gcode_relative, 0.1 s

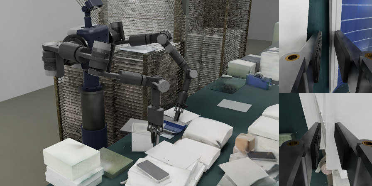R 535 -310 158, 0 0 -100, 93 -36 0, 18. L 520 258 35, -15 -43 -89, -28 -85 46, 16. Camera 943 -1677 951, -32 88 -34, 94 34 0

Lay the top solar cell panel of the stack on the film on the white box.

T1 G91 G1 X0.0 Y0.0 Z0.0 A0.0 B0.0 C0.0 S19.4
T2 G91 G1 X-0.1 Y-0.2 Z-0.7 A0.0 B0.0 C0.0 S17.7
